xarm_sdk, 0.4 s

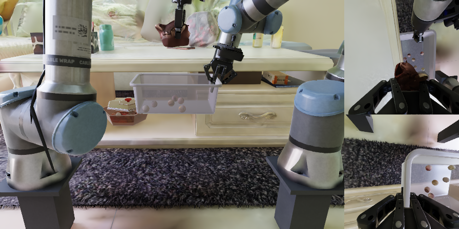R 362 -156 -107, 0 24 -97, -2 97 24, 12. L 443 -21 87, 1 9 -100, -99 12 0, 49. Camera -559 3 121, 94 0 -34, 0 -100 -1
right.set_servo_cartesian([362.4, -155.6, -107.3, 165.9, 0.2, -178.9])
right.set_gripper_position(112)
left.set_servo_cartesian([442.8, -21.2, 87.0, -179.9, 5.3, -97.1])
left.set_gripper_position(478)

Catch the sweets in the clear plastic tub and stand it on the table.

right.set_servo_cartesian([362.3, -155.8, -107.3, 165.9, 0.2, -178.9])
right.set_gripper_position(0)
left.set_servo_cartesian([499.1, 42.8, 72.4, -184.6, 6.4, -97.7])
left.set_gripper_position(106)
